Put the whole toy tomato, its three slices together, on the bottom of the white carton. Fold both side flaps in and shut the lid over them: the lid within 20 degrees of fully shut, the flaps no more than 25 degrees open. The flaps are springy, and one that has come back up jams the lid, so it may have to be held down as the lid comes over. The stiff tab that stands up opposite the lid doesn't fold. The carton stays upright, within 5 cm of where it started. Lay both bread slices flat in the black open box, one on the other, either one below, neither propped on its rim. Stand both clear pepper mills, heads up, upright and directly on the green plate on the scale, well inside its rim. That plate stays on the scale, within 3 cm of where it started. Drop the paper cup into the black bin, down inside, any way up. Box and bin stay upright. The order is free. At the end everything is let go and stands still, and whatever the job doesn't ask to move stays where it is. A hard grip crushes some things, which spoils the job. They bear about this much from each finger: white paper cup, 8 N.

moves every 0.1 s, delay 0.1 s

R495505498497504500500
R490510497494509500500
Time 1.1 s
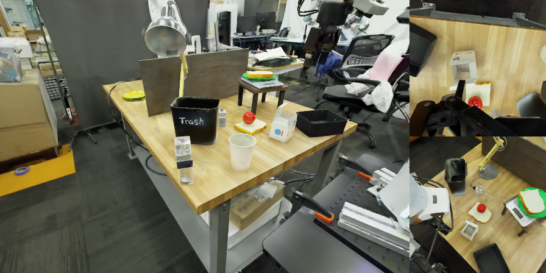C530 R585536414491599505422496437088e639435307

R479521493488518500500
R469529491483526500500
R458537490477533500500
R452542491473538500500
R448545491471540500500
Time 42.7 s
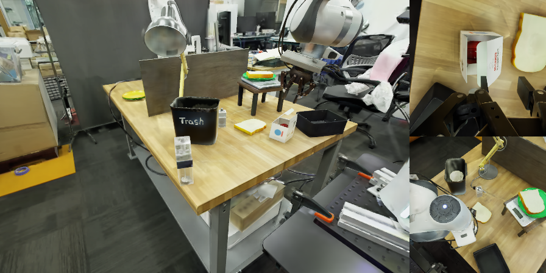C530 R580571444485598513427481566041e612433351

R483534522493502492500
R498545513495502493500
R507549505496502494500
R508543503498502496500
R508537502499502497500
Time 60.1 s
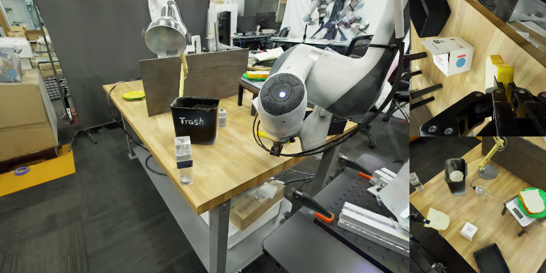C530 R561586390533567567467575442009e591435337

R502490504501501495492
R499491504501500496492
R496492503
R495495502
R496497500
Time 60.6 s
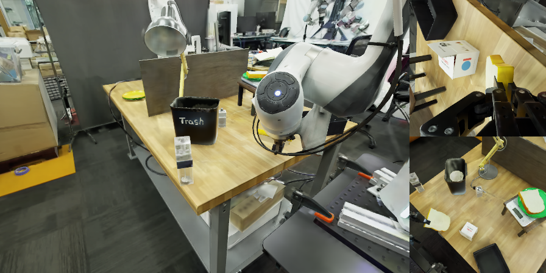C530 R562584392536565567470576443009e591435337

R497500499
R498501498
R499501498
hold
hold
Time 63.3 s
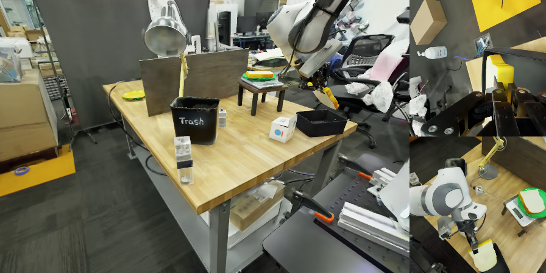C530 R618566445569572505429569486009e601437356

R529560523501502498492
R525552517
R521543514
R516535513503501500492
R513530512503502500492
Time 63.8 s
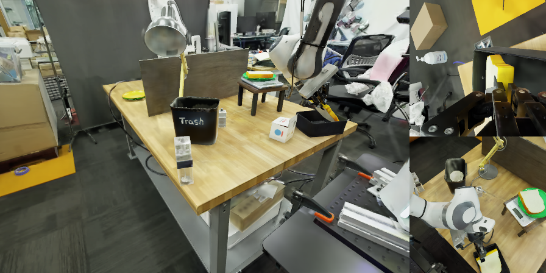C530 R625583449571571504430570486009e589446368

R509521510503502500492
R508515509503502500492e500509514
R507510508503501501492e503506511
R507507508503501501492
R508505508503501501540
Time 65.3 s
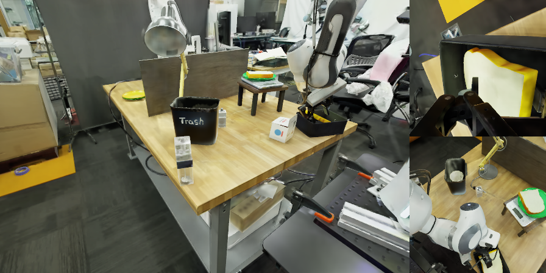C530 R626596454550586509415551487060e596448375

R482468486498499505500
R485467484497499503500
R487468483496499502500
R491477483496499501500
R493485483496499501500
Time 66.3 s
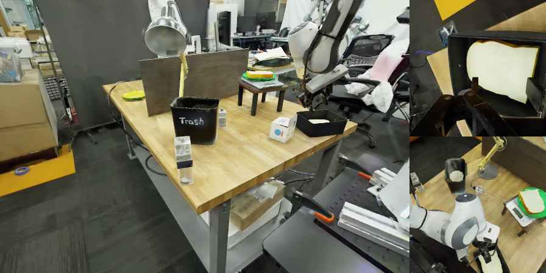C530 R621585453547588509413548487060e602441368

R498495492
R500496496
R502497498
R502499500
R502501501
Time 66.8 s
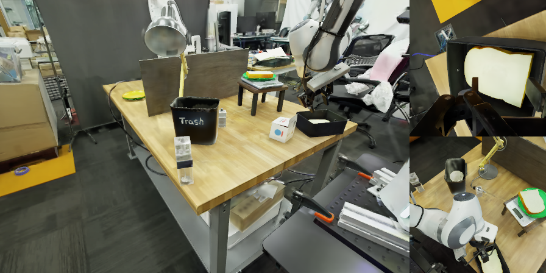C530 R621583450546588508413547485060e603440366

R500502502
R500502502
R500502502
R500502502
R500502502
R500502502
R500502502
R500502502
R500502502
R500502502
R500501502
R500501503
R500501503
R500500503
R499500503
R499500503
hold
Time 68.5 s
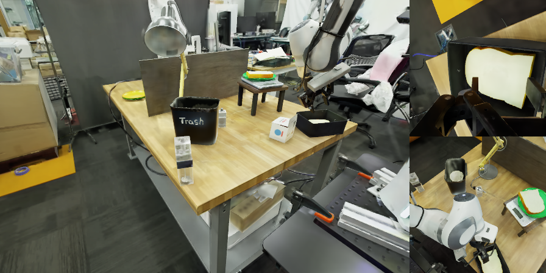C530 R621584450546588508413547485060e603440366

hold
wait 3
R499489501
R499477502
R492461516501500502500
R485446526502500504500
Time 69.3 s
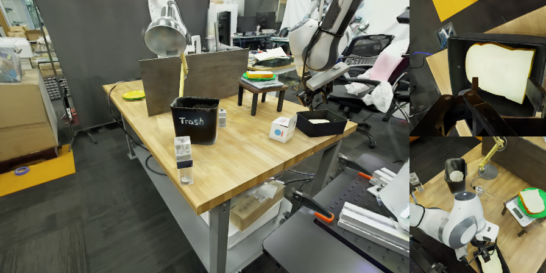C530 R620581453546588509413547486060e603440365

R477435541504500507480
R471432550505500509480
R468438557506500509481
R466445561506500509500
R465459565506500509500
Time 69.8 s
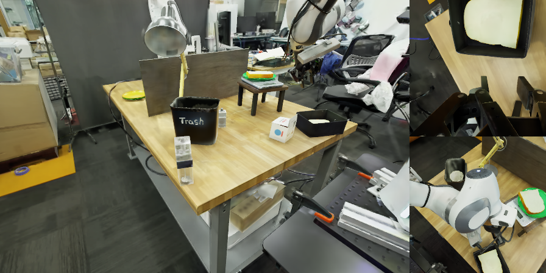C530 R608559474534592518407536492040e604439363

R466470571506501509500
R466486578506501509500
R466496584507501509500
R465504588508501510500
R463506592509501510500
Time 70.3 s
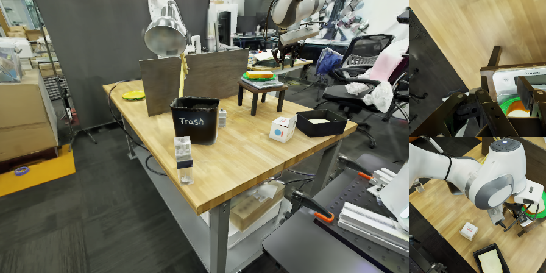C530 R592550500520594528402522497040e599446373

R463507593509500511500
R463505594509500511500
R464503592509500512500
R466502590509501512500
R474502575507501510500
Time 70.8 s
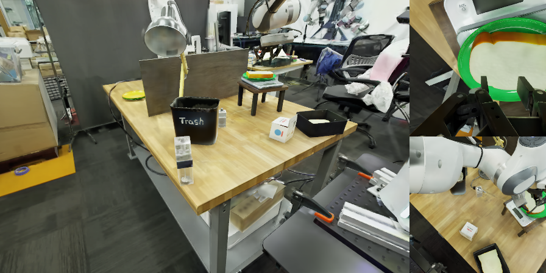C530 R575552531506592540400507500040e594464390

R482502561505501508500
R492501539502500505500
R500498523501501503500
R506496512
R509494505
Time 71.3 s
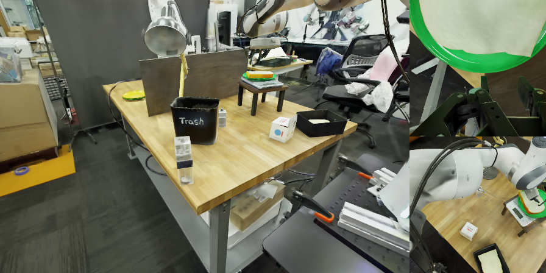C530 R567554545501589545400502499040e594480400

R511494502498502502500
R512495501497502502500
R511496501498501502500
R507497501
R502499500
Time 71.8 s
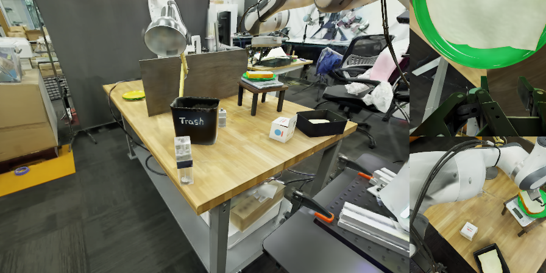C530 R570552546501590544400500501040e595481401

R499501498
R497501498
R498501498
hold
hold
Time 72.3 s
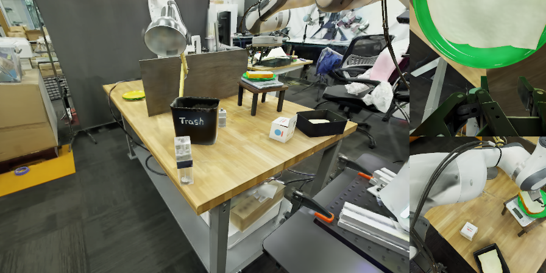C530 R570552546500590544400499501040e596482402

hold
R503508499500501499500
R506517499500502499500
R507524499
R508529500500503499500
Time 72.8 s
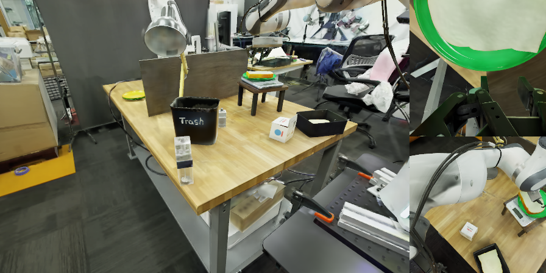C530 R571555545500591542400500501040e596482402

R507527503502503500500
R506524505503503500500
R505516505503503500500
R504508505503503500500
R498502499503500501500
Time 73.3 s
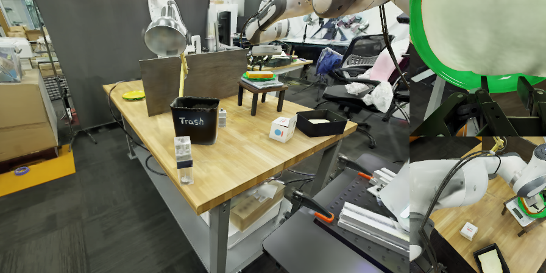C530 R571564545501591541400501500040e596484402

R491498494503497501500
R484498487502493501500
R479497480501490501500
R476495476501488500500
R476494474501487500500
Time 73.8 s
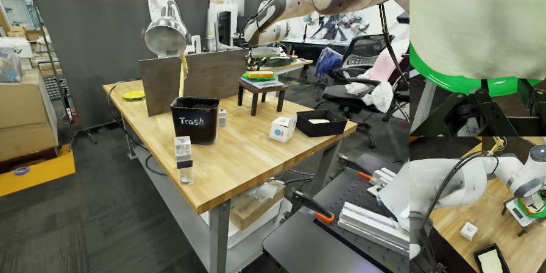C530 R566564542497590543400500492040e595482401

R476494473501487500500
R477495473501486500500
R479495474501487500500
R481495475501487500500
R488486481501492501500
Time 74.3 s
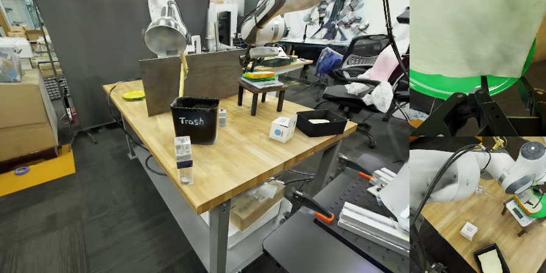C530 R556563535490590541403501474040e595475398

R495476488501495501500
R501469490502497497500
R504467488502497494500
R505476477503494482515
R506484468504491472515
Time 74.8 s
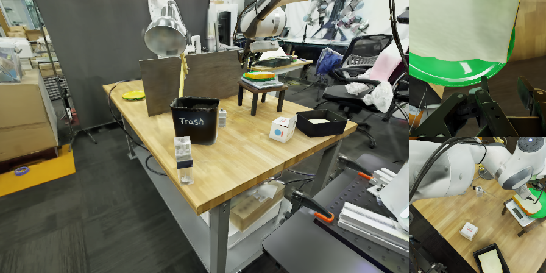C530 R555555532491590543406506467041e593469393

R505491461505490465514
R503493457506491463500
R505493456507491463500
R508492457508491463500
R510492458508491463500
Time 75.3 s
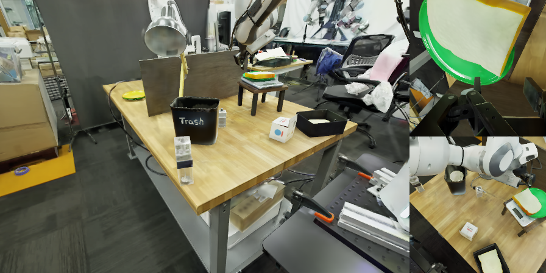C530 R554553519525583551426550455055e582463383

R510491459508490463500
R508496464507491468500
R506501469507492473500
R506512478506495482500
R506520486505497488500
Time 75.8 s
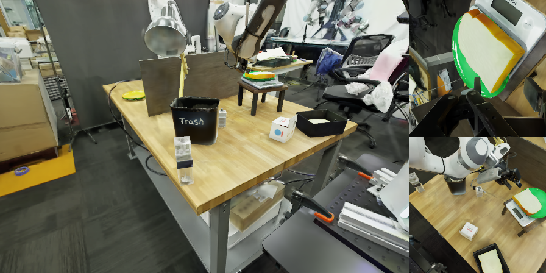C530 R556553508547565559456576452055e573461373

R505527494504498494500
R504530500504499496500
R501521503504499498500
R498512504505498499500
R496503506505498500500
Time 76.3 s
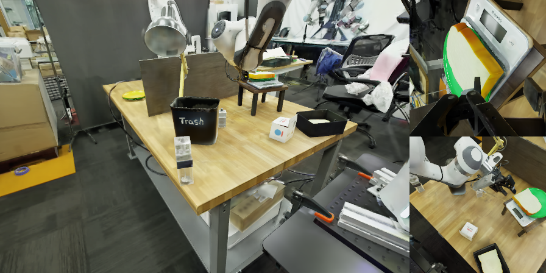C530 R558563504552561559463579451055e569464372

R495498506505498501500
R494497506505498501500
R494497506505498501500
R495498504504498501500
R497500502
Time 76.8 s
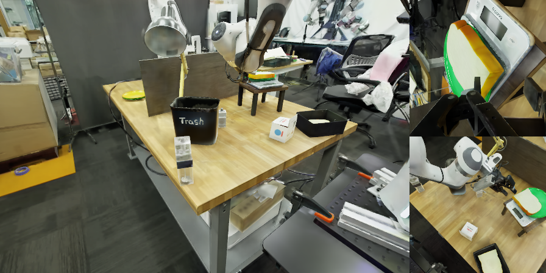C530 R557562505551559562463580453055e569464372

R499502501
R501503499
R501502499
hold
hold
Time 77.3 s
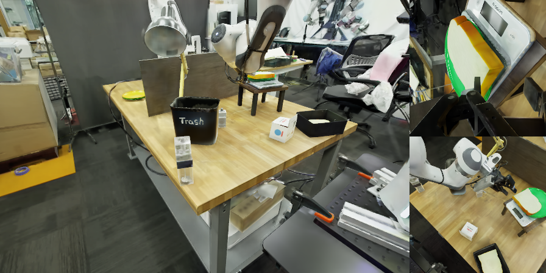C530 R557562506551559563463581454055e568465372

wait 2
R501488499
R501476499
R502461500
R503450500498501501500
R517455506494503506500
R530465513491505511500
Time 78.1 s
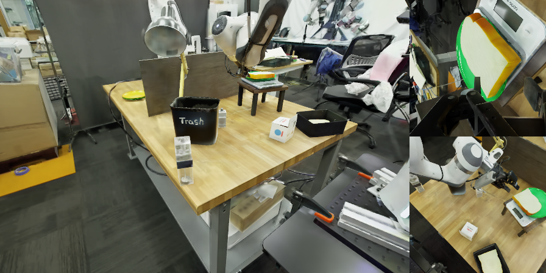C530 R557551508550558564461581456055e572461372

R547483525487508519500
R557495535484510525500
R560502544484510529500
R558502549485509531500
R555502551486509531500
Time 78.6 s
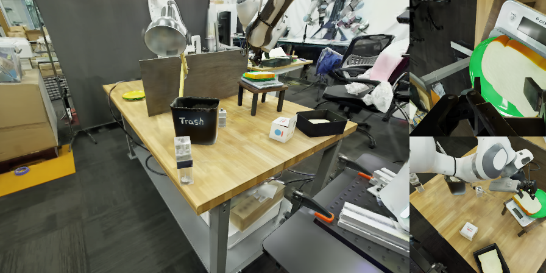C530 R580548519538580546434558453055e586459381

R551502552486509531500
R545505549486509529500
R538507547487508528500
R519516537490504521500
R503524527494501515500
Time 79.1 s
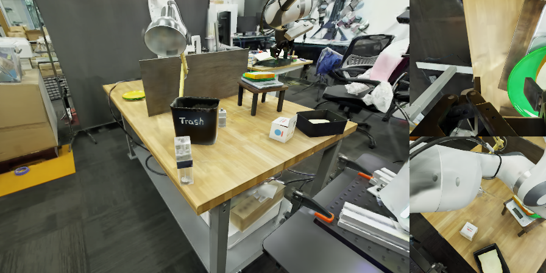C530 R603550534514595529413526459055e603467395

R488529515496498510500
R479530506497497507500
R480524503498497506500
R485518504499497506500
R485508502500498506500
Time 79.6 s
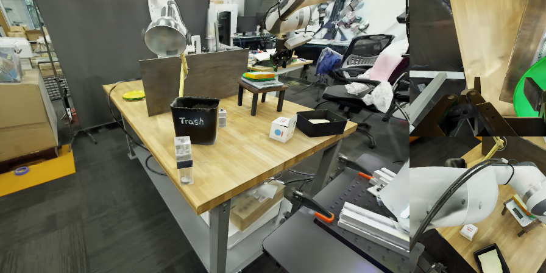C530 R601563536511596526412521458055e605476401

R482501499500499506500
R477496496500499506500
R474495492500499506500
R473495490500500506500
R475494487499500506500
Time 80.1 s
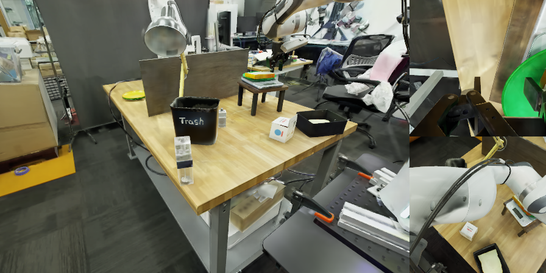C530 R595565535510596527413521456055e604477401

R482493488499501505500
R489491490499501505500
R494481493499501505500
R498472495499500505500
R497462495499500504500
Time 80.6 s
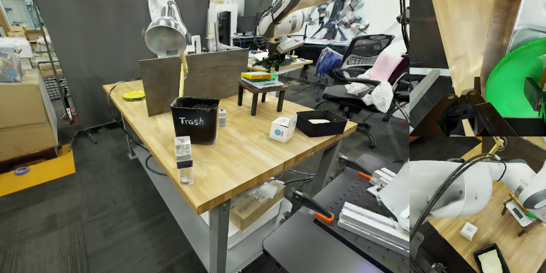C530 R591563534509596527412521457055e602474400

R497455493499500503500
R487461484500499497500
R477468477502498491500
R462479466504496482500
R451487458506496477500
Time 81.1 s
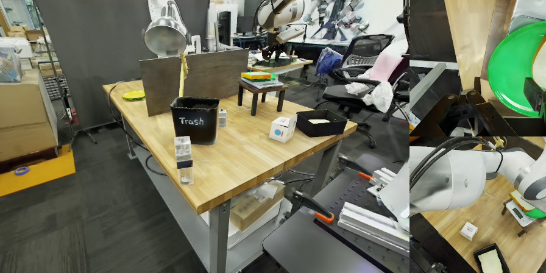C530 R587551532517593532416530456055e597469395

R445490454508495475500
R446491453509494474500
R451491454509494474500
R455491456509494474500
R460492459508496475500
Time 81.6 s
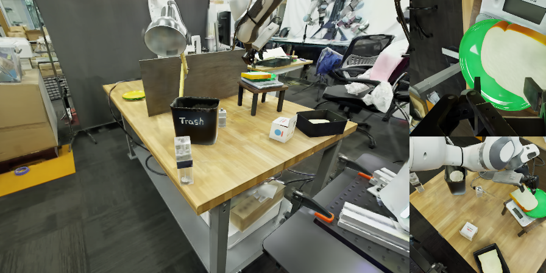C530 R563549517545576547437564457055e580464382

R463492462507497475500
R476502474505498481500
R488512486504499486500
R503526498502501492500
R513534505500502495500
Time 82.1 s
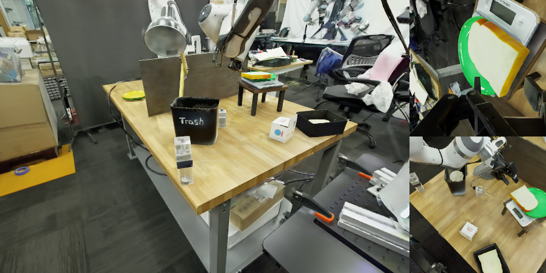C530 R551551506558560555455580460055e568466374

R515535508500502497500
R510534510
R505523509
R502512508
R500503507
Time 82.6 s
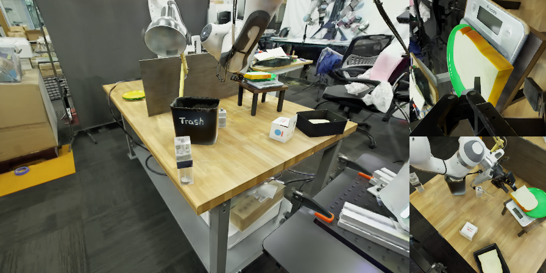C530 R555563507561558555458582461055e566471376

R499499507
R500499506
R500502503
R500504501
R499505499
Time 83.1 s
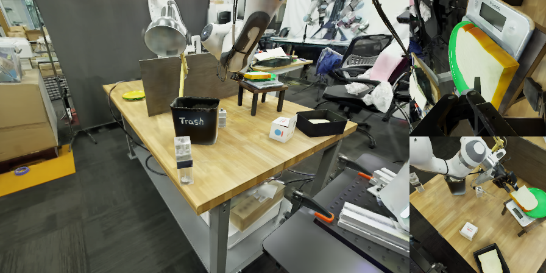C530 R555561509560558555457582462055e566472377

R499503498
R499501498
hold
R501498499
R501498499
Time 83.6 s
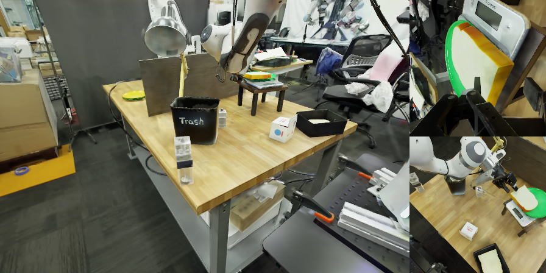C530 R554563509560558555457581461055e566473377

R502498499
R502499499
R502499499
R501499498
R501499498
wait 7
R505502501
R511505503
R516505507
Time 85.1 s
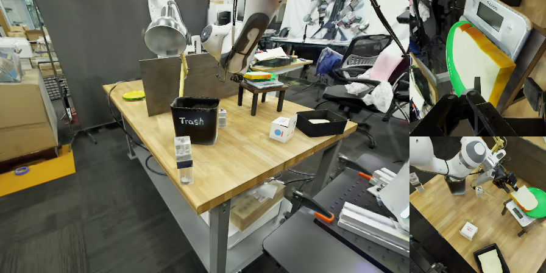C530 R555562509560558554457581461055e566473378

R519505511
R520504514
R518504516
R511504513
R505504510
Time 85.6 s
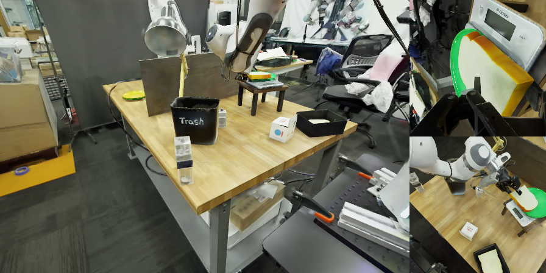C530 R562563512562559552456581461055e568473379

R500504507501497501500
R498504506501497501500
R499504506501497501460
R501504505501498500460
R502503504500499500460
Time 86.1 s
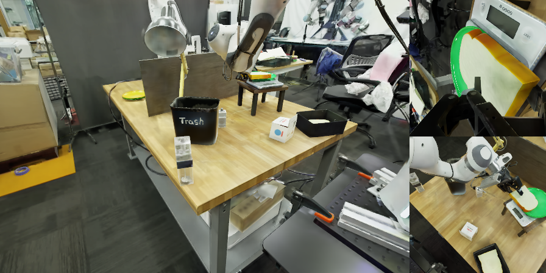C530 R562563513560559554456581460039e569473380

R502503502500500500461
R501502501500500500476
R500503500500500500477
R501493501500500500477
R502483502500500500477
